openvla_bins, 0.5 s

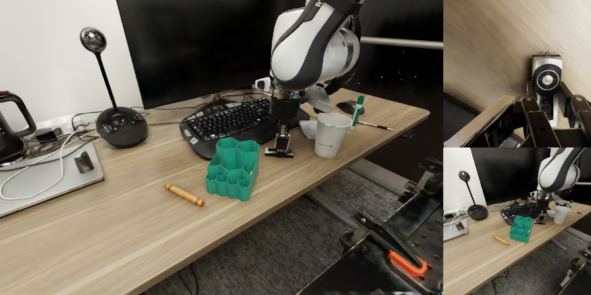R 169 10 628, 5 85 52, -22 52 -82, 28. Camera 367, -4 -84 -54

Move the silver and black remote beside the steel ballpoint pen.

128 127 127 128 128 128 1
